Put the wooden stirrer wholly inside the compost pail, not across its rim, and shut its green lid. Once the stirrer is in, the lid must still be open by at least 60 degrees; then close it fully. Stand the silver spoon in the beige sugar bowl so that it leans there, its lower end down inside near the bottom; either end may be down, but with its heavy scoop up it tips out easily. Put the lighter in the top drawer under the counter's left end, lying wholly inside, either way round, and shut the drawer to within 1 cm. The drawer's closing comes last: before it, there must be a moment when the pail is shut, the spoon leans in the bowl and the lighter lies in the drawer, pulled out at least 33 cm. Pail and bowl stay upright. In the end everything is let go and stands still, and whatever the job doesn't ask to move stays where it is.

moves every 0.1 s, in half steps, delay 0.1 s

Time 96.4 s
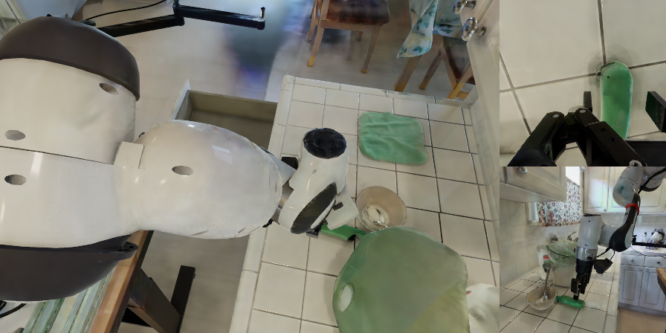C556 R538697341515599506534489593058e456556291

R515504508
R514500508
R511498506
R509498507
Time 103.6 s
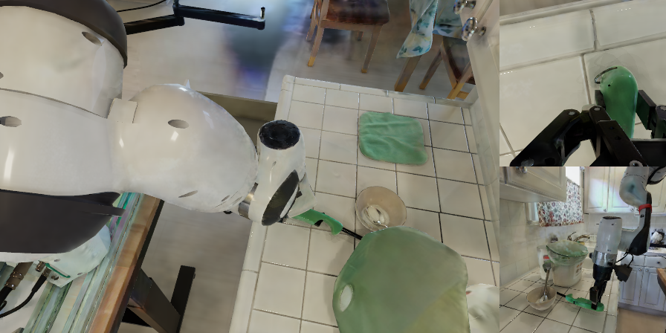C556 R517698354513599511536485592037e453549298

R432470530494502499490
R433472534492502499490
R428472545494502499490
R441476536493500497490e470456562
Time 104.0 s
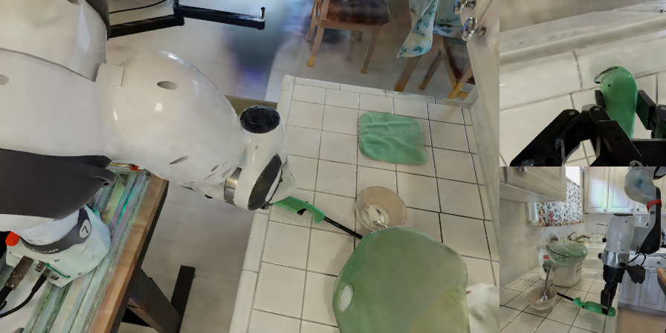C556 R506696363511599511538485591037e451544304

R444478542493500497490e473458567
R447480546491500495490
R442482552491502495490
R454484540493502495490
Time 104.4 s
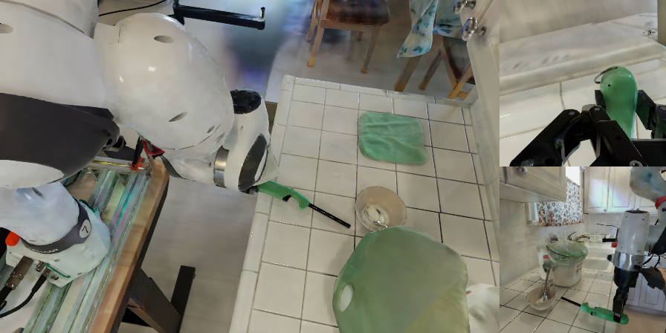C556 R497694372510599511539486591037e450542311

R457486544493500495490
R459488547493500495490
R455490556493500495490
R463492547493500495490
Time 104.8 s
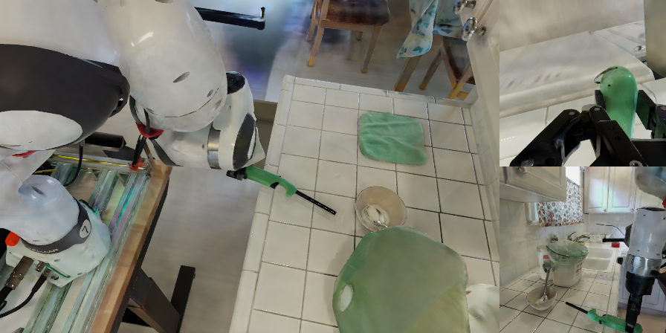C556 R490694382509599511540486591037e450540318

R462492549493500493490
R462492551491500493490
R459492558491500493490
R469492546491498493490
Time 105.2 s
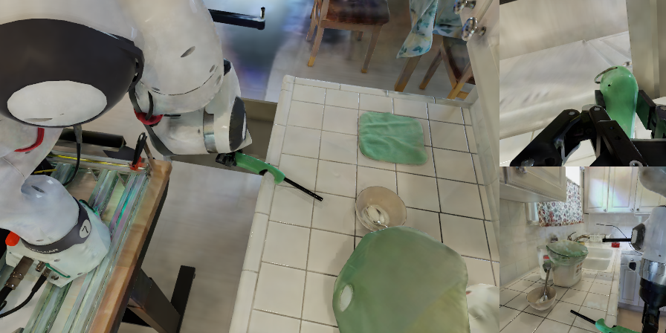C556 R483694393509599511540486591037e450540323

R472494549490498491490
R475496553490500491490
R470496564490500491490
R479496554492500491490
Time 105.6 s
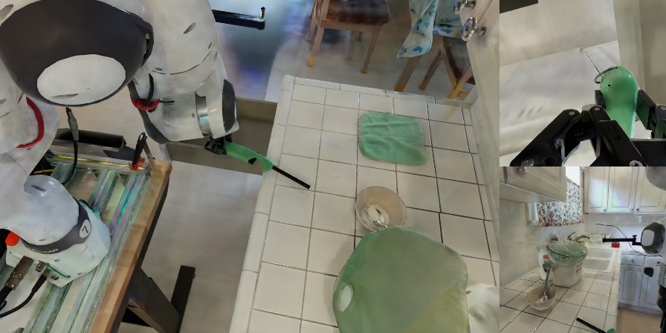C556 R477694400509599510540487591037e450540328

R476500561492500491490
R474506563493500493490
R470508572495500493490
R476510563495500495490e508516545
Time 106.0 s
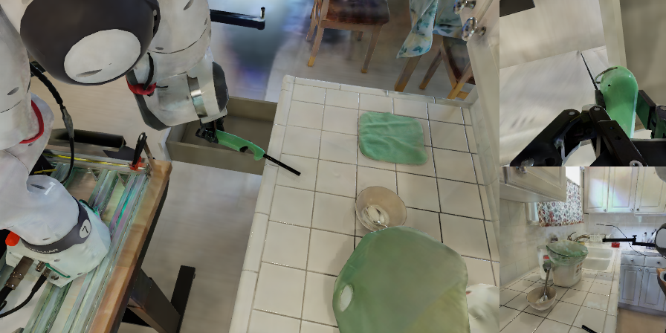C556 R470693412511599508540488591037e450541336

R475512565495500495490e510520549
R475514567495500495490
R472518574495502495490
R478518561495502495490
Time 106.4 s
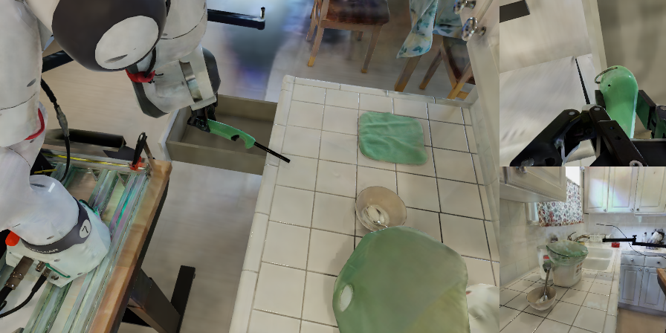C556 R464694422512599508540488591037e451544342

R477520565495502495490
R477522567495502495490
R472524576495502493490
R480522564495502493490
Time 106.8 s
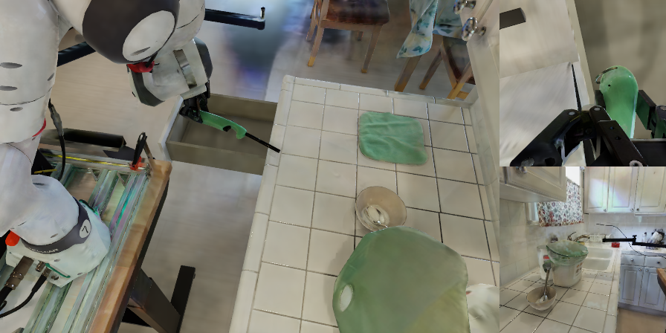C556 R458695431512599507540488591037e452547348

R477524567497500492490
R478526571497500492490
R475528577497502492490
R483524566497502492490
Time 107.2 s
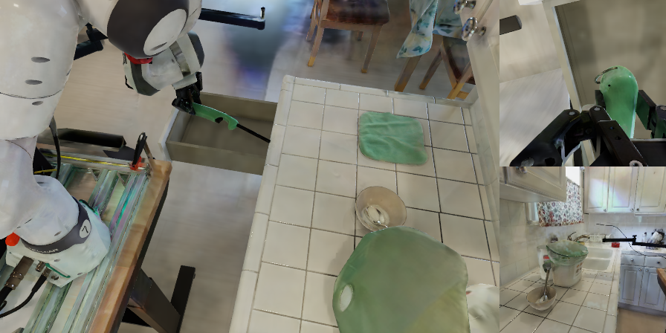C556 R452698441513599507540488591036e453551355

R483534566497502492490
R485544567497500492490e496550570
R482554572497500492490e493558576
R490546559497500492490
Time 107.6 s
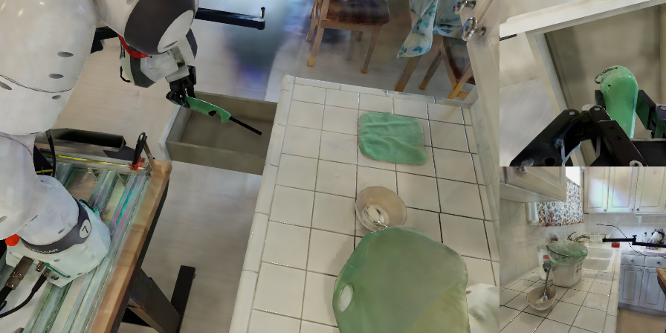C556 R446702451514599507540488591036e453557364

R501562540497502492490
R515578526497502492490
R525596516497502494490
R522586512497500494490
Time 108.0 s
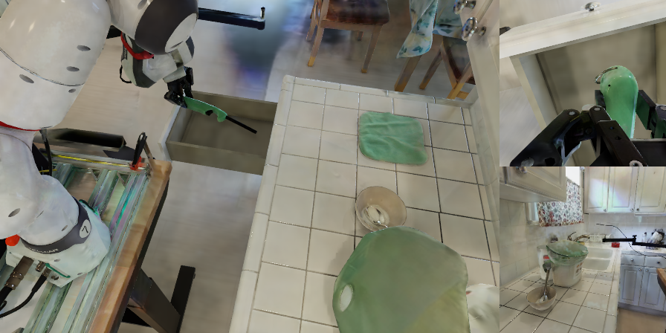C556 R445712455515599505541489591036e453565371

R520590513e502568546
R517594517e496570549
R517598519
R514582520
